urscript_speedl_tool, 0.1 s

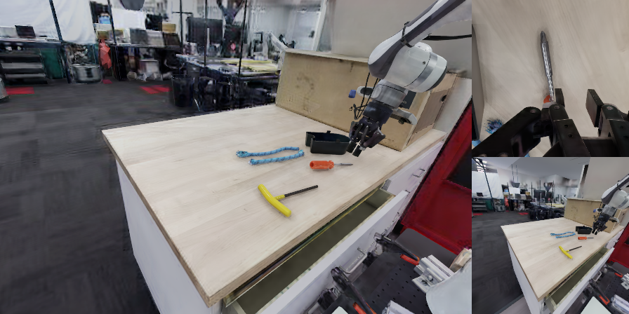R 433 319 698, -28 95 -12, 17 -7 -98, 30. Camera 397, 4 48 88, 100 -9 0

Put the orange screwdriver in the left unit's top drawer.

speedl(in_tool([0.026, -0.057, -0.025, 0.05, -0.14, -0.23]), a=5)
rq_move(168)
